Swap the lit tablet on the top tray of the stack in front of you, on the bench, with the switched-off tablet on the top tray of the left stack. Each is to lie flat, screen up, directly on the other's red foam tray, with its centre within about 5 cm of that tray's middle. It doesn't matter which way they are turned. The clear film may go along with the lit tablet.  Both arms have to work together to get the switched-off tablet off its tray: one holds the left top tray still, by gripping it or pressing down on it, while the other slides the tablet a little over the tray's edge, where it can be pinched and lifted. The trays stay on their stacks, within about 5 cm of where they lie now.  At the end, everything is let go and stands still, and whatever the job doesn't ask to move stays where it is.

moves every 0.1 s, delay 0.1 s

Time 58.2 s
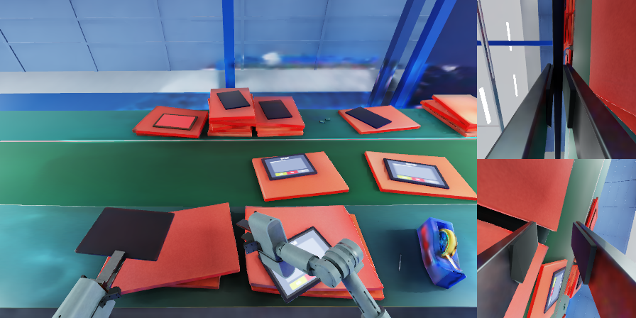C540 R503656351451555568468416544038e598654243 L414658333517500599500600500009e334624209 E500540

R506507488503501502500
R506507489503501502500
R506508489502501501500
R506507489502501501500
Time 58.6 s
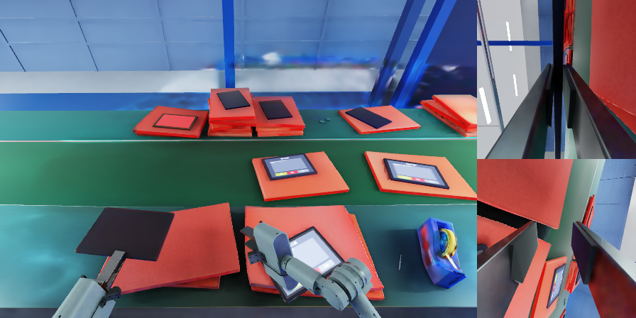C540 R505658347451551571471414541038e601654235 L414658333517500599500600500009e334624209 E500540

R507507488502502502500
R507507488502502502500
R506507489502501501500
R506507489502501501500
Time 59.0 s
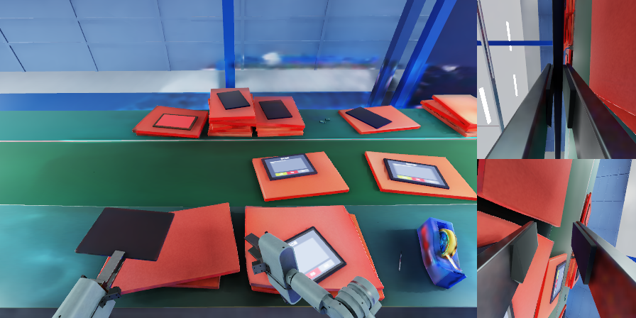C540 R508661342451546574475411539038e605654225 L413658333517500599500600500009e334624209 E500540

R506507489503502502500
R506507489503502502500
R506508488502501501500
R506507488502501501500
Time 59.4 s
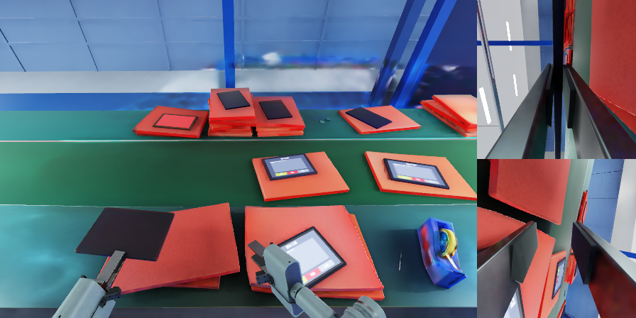C540 R510663338452541577478409535038e608653216 L413658333517500599500600500009e334624209 E500540

R507507488502501502500
R507507488502501502500
R507507489502502501500
R506507489502502502500
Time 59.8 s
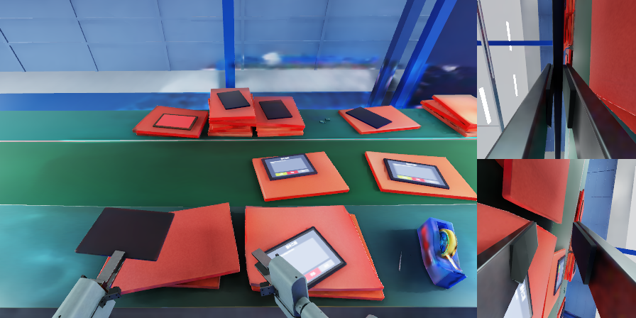C540 R513666332452537580481407532038e611651207 L413658333517500599500600500009e334624209 E500540

R505507489502501502500
R506508488502501501500
R507507489503502501500
R507507489503502501500
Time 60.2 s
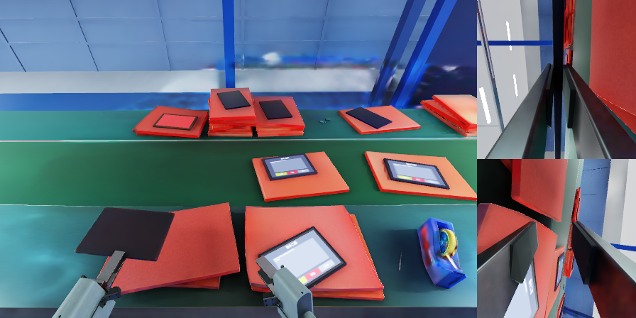C540 R515667329453533582484405528038e611649199 L413658333517500599500600500009e334624209 E500540

R506507488502501501500
R506506489502501502500
R506507489502502502500
R506508488502502501500
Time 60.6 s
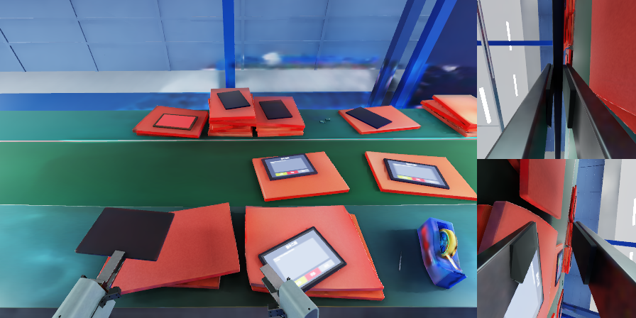C540 R518670324454528584487404525038e611646190 L413658333517500599500600500009e334624209 E500540

R506507489503501501500
R507507489503501501500
R507507489502502501500
R506507488502502502500
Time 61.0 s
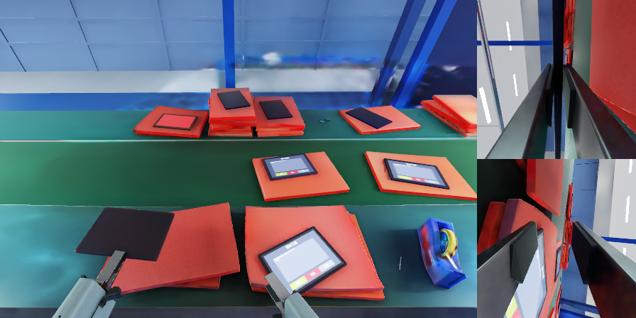C540 R521673319456522587490403520038e608642181 L413658333517500599500600500009e334624209 E500540

R506507488502502502500
R506507489502502501500
R506507489502501501500
R507507489503501501500
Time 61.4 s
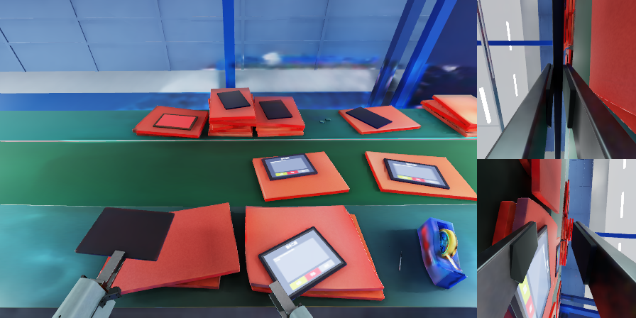C540 R523675315457518589493402517038e605639174 L414658333517500599500600500009e334624209 E500540

R507507490503502501500
R506507489502502501500
R506507489502501501500
R506507489502501501500
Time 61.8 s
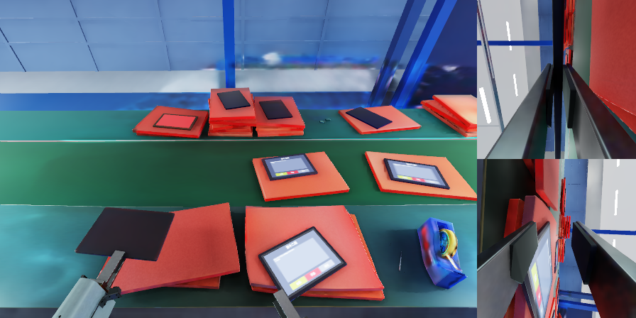C540 R527677310459513590495401512038e601635169 L414658333517500599500600500009e334624209 E500540

R506506490503502501500
R506507489503502502500
R507508490502502502500
R507507492502501501500
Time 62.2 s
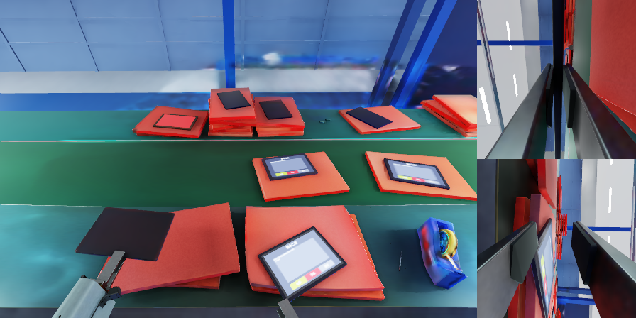C540 R529680305461508592498400507038e599633166 L414658333517500599500600500009e334624209 E500540

R504504495
R504504498501501500500
R506505498502501501500
R505505499
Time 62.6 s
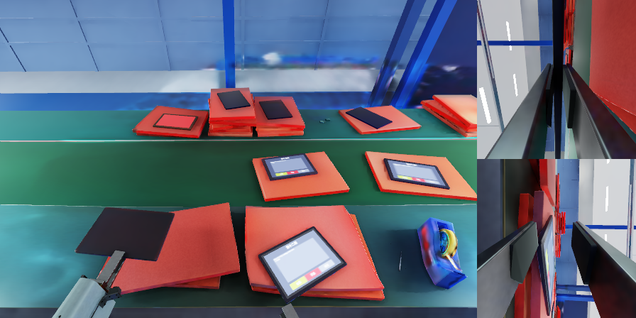C540 R532682304462505592499400505038e598633165 L414658333517500599500600500009e334624209 E500540

R505505501
R505504502501501500500
R505504502
R505504502
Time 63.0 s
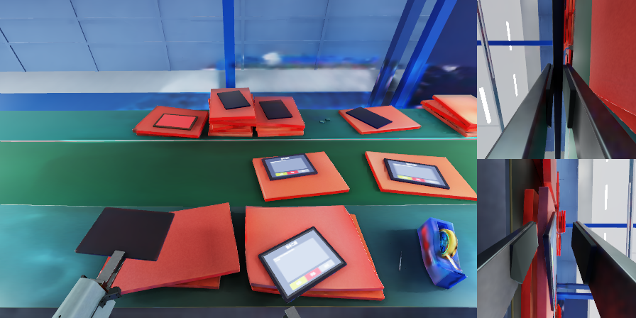C540 R533684303463504593499400505038e598633166 L414658333517500599500600500009e334624209 E500540

R504503502501500500500
R504503502
R504503502501501500500
R503502501
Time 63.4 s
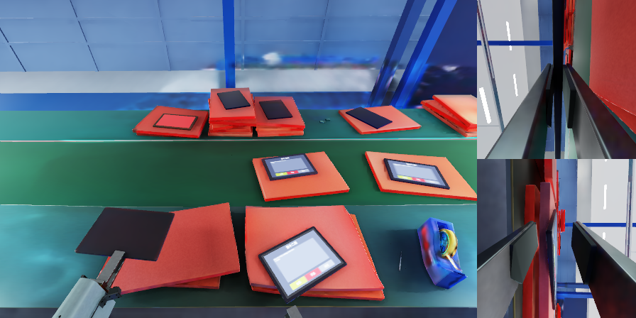C540 R535685304463503593500400503038e598634167 L414658333517500599500600500009e334624209 E500540

R503503501
R502502501
R502502501
R502502501501500501500
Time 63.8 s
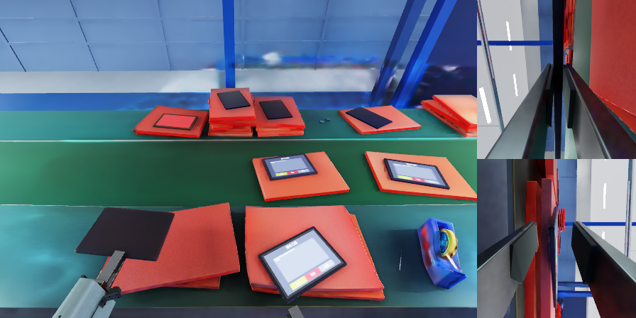C540 R536686305464503593500400503038e598634168 L414658333517500599500600500009e334624209 E500540

R502501501
R502502502
R502502502
R503501501
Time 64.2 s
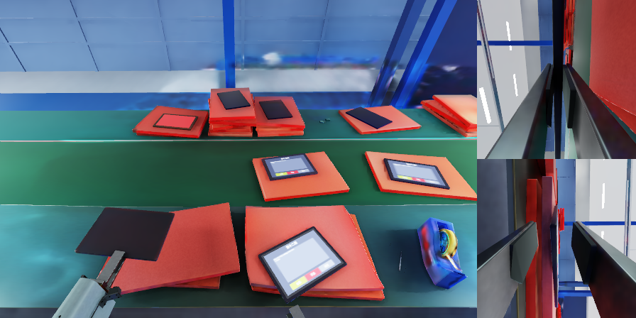C540 R537687305464502593501400502038e598635168 L414658333517500599500600500009e334624209 E500540

R503501501
R502502501
R501502501501501500500e495501501
R502501501e495501501
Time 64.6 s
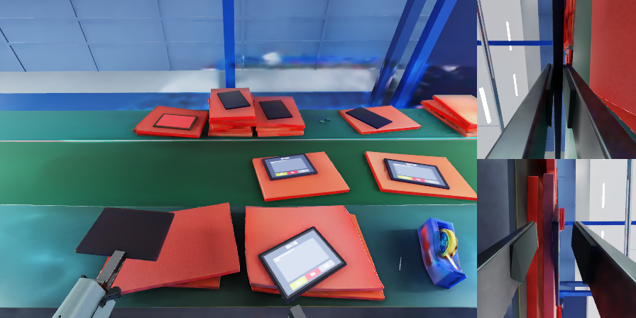C540 R538688306464501593501400502038e599635169 L414658333517500599500600500009e334624209 E500540

hold
hold
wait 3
R499500503
R498500506
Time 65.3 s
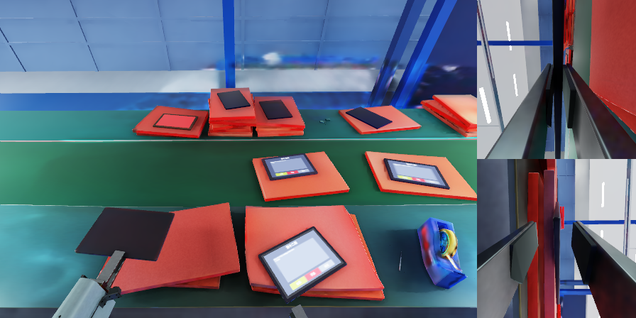C540 R539688306464501593501400501038e598636170 L414658333517500599500600500009e334624209 E500540

R496500509
R496500510
R497499508
R497499507
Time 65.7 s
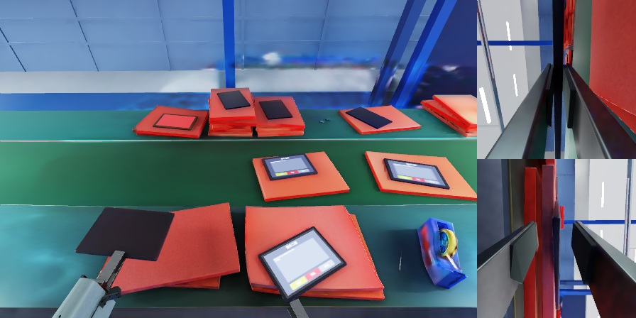C540 R538688310465501594500400501038e597637172 L414658333517500599500600500009e334624209 E500540

R497499507
R497499507
R498499505
R498499505
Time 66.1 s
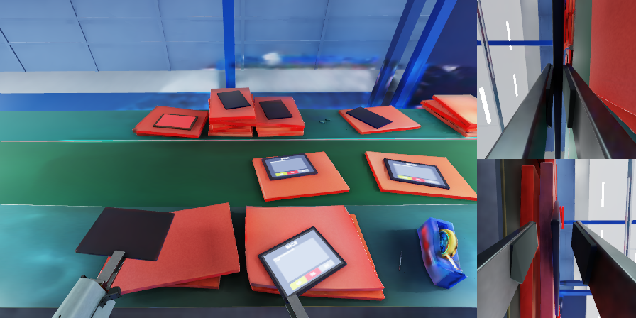C540 R537688313465501594500400501038e596638173 L414658333517500599500600500009e334624209 E500540

R498500506
R498499506
R498499505
R498499504
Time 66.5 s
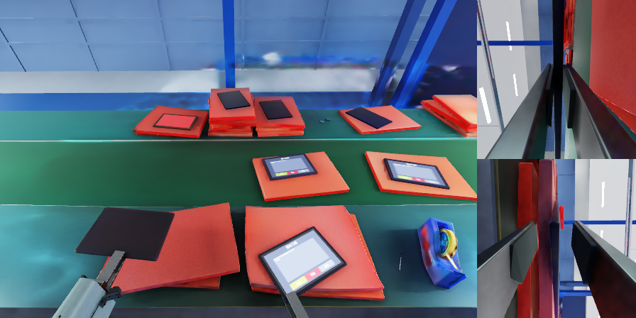C540 R536687315465501594500400501038e596640175 L414658333517500599500600500009e334624209 E500540

R498500504
R498500504
R499499503
R499500503
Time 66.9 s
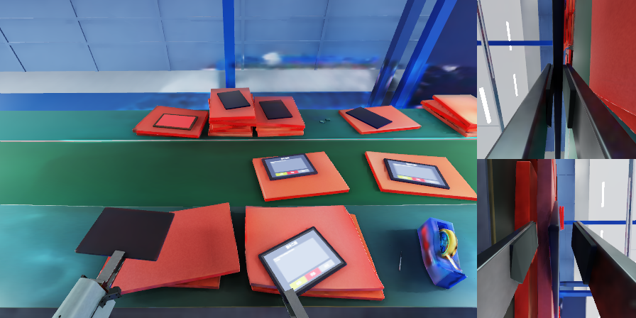C540 R535687317465501594500400501038e595640176 L414658333517500599500600500009e334624209 E500540

R499500503
R499499503
R498499503
R498500503
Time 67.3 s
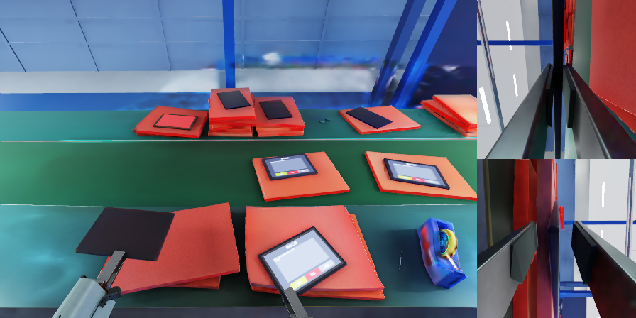C540 R535687318465501594500400501038e595641177 L414658333517500599500600500009e334624209 E500540

R499500502
R499499502
R499500503
R499500503
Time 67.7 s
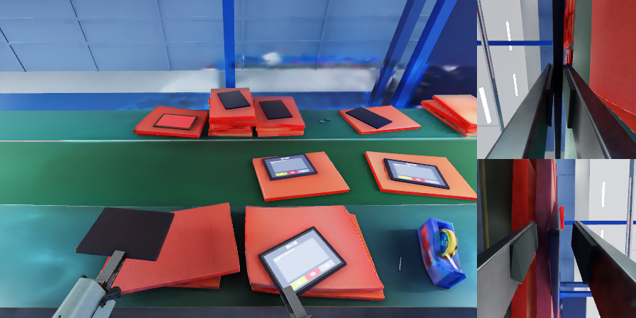C540 R534687319465501594500400501038e595641178 L414658333517500599500600500009e334624209 E500540

R499499503
hold
hold
hold
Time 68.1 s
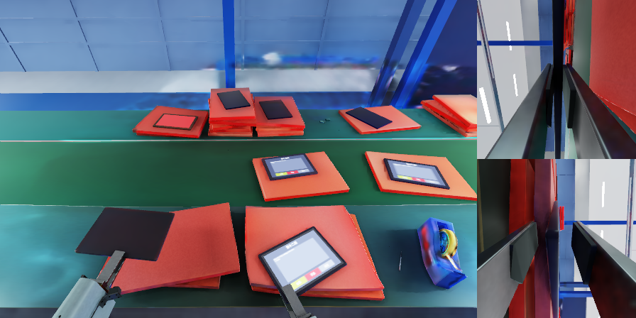C540 R534687320465501594500400501038e595642178 L414658333517500599500600500009e334624209 E500540

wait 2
R500500500500500500462
R500500500500500500462
R500500500500500500479
R500500500500500501491
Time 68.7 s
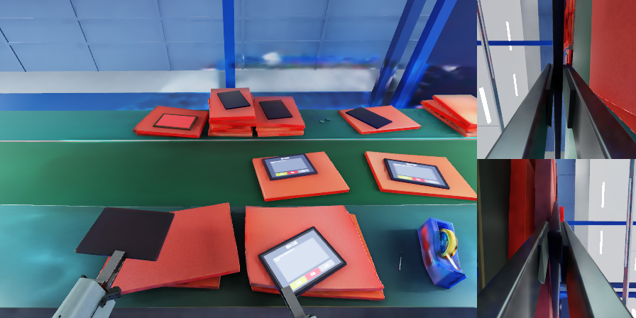C540 R534687320465501594500400501010e595642178 L414658333517500599500600500009e334624209 E500540

R500500500500500500491
R500500500500500500491
R500496500
R500492500
R495486500
R490480501500498500491
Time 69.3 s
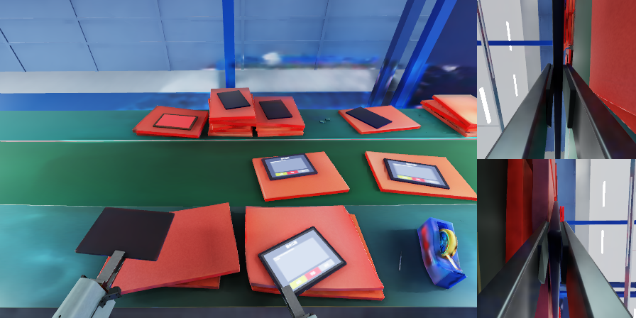C540 R533685320465502594502400503010e595641178 L414658333517500599500600500009e334624209 E500540

R481477502501497499491
R472476504502496498491
R469477505501496498491
R468476505502496498491
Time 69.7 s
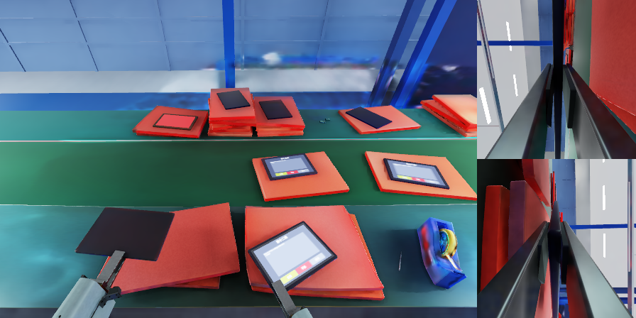C540 R523676321460503592502400504010e595642178 L414658333517500599500600500009e334624209 E500540

R468476504502496499491
R468476505501496499491
R469476505502496498491
R470477504502496498491
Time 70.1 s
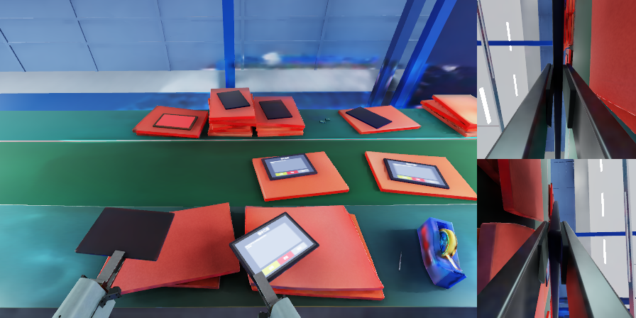C540 R510668322455503589502400504010e593643181 L414658333517500599500600500009e334624209 E500540

R478483503502497499491
R486488502
R494495501
R499497501
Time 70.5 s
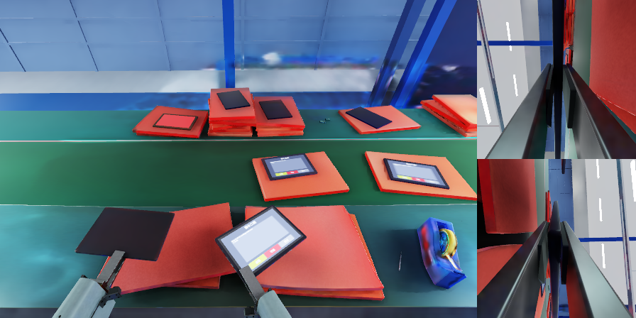C540 R502663323452502588502400503010e591645185 L414658333517500599500600500009e334624209 E500540

R500498501
hold
hold
hold
hold
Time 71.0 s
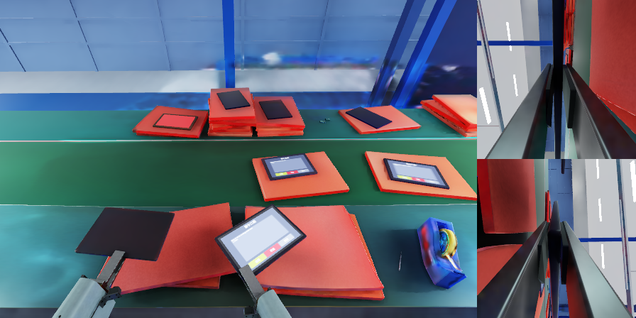C540 R502662324452502588501400502010e591645185 L414658333517500599500600500009e334624209 E500540

hold
hold
hold
R498500500
R497500500500499500491
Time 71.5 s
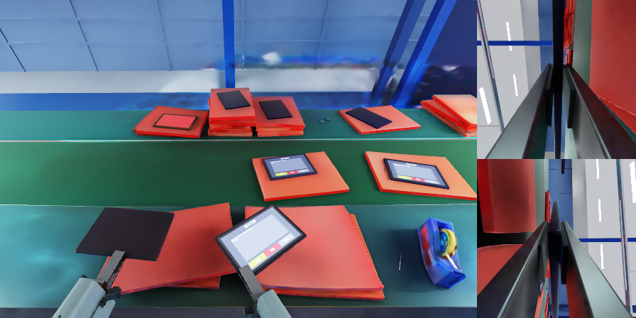C540 R502662324452501588501400502010e591645185 L414658333517500599500600500009e334624209 E500540

R494501501499498499491
R491502501
R489502501500497500491
R487503502499496499491e505506513
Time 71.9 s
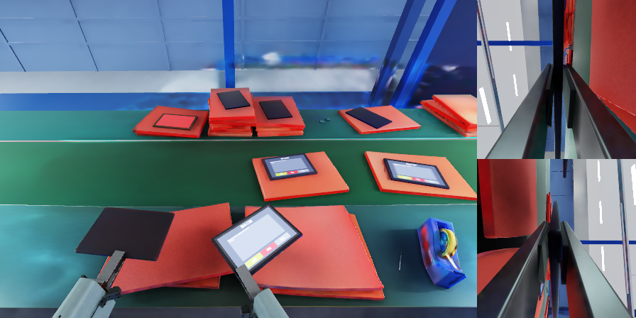C540 R499663324450503586500400503010e591646187 L414658333517500599500600500009e334624209 E500540

R487502502499497499491
R488502502500498499491
R486502502500497499491
R487503502499497499491e505506515
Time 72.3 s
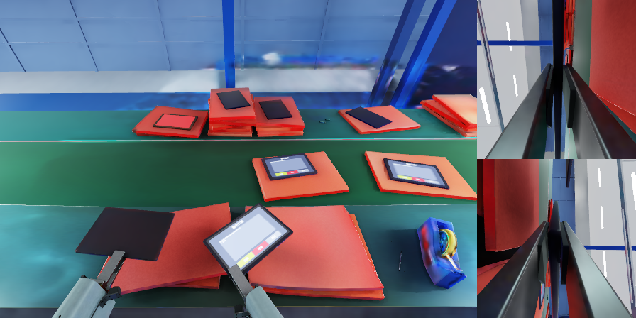C540 R493664325445505584498400504010e592649193 L414658333517500599500600500009e334624209 E500540

R487502502499497499491
R487502502499497500491
R487503502500497499491
R487503502500497499491
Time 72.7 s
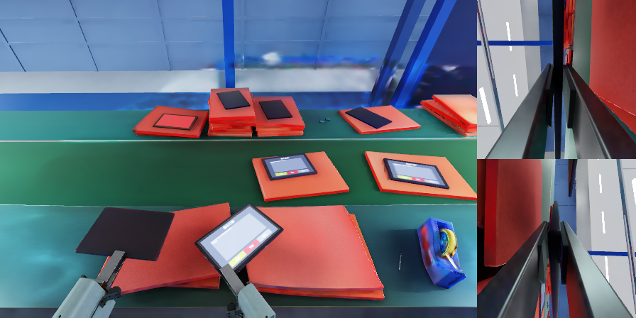C540 R488666325442506581496400505010e593651198 L414658333517500599500600500009e334624209 E500540

R487502502499497499491
R487502502499497499491
R487502502500497499491
R487502502500497499491
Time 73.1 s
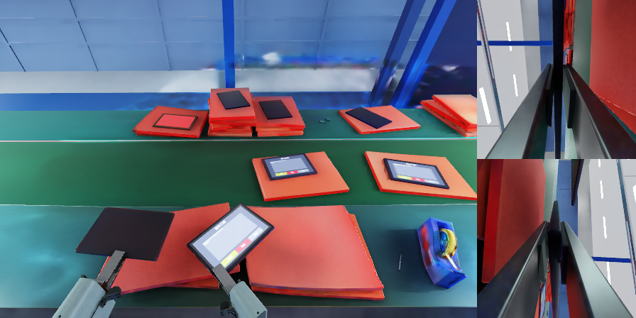C540 R481667326438508578494400506010e594653205 L414658333517500599500600500009e334624209 E500540

R487502502499497500491
R487503502499496500491
R487503502500496499491
R488502502500497499491
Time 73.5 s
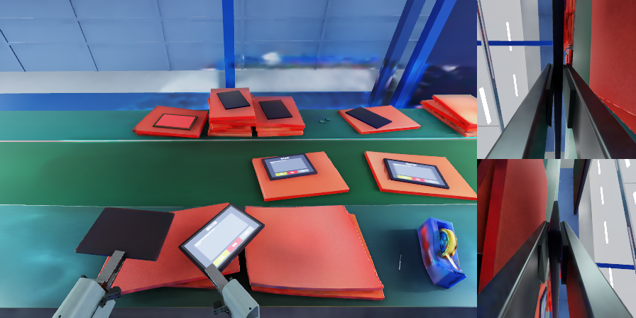C540 R476669327434510575493400506010e595654212 L414658333517500599500600500009e334624209 E500540

R488502502499498499491
R487502501499497499491
R487502502500497499491
R487503502500498499491
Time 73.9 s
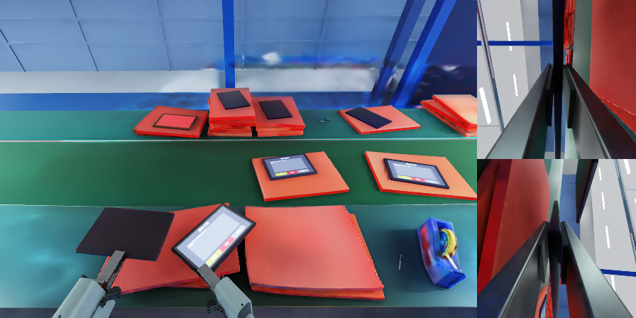C540 R470670327431511572491401507010e594655218 L414658333517500599500600500009e334624209 E500540

R487503502499498499491
R487502502
R487502502500499499491
R487503502499499499491
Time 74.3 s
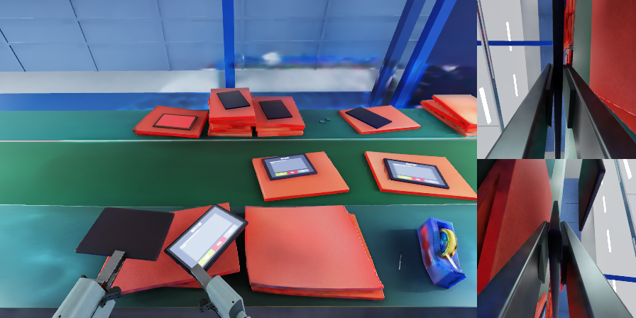C540 R465671328430513570490401508010e592655222 L414658333517500599500600500009e334624209 E500540

R487502502499499499491
R487502502499498499491
R487502502
R487502502
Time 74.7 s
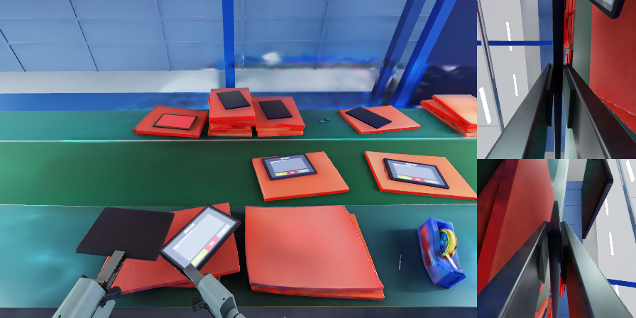C540 R459673329429515568488401509010e588655226 L414658333517500599500600500009e334624209 E500540

R487503502500499499491
R487503502499498499491e495499514
R487502502
R487502502500499499491
